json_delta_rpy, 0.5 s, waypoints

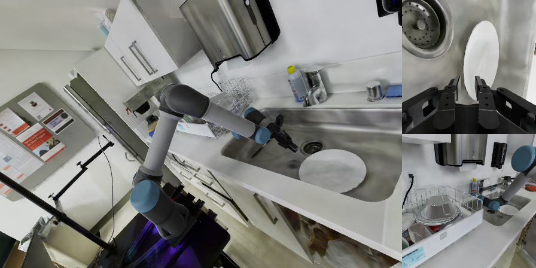R 607 -192 72, -21 -81 -55, -15 -53 84, 23. Camera 61 -732 751, 33 84 -43, 66 -53 -54

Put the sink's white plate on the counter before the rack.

{"arm": {"position": {"x": -14.5, "y": -49.7, "z": -39.1}, "rotation": {"roll": -0.1, "pitch": 0.9, "yaw": 0.0}}}
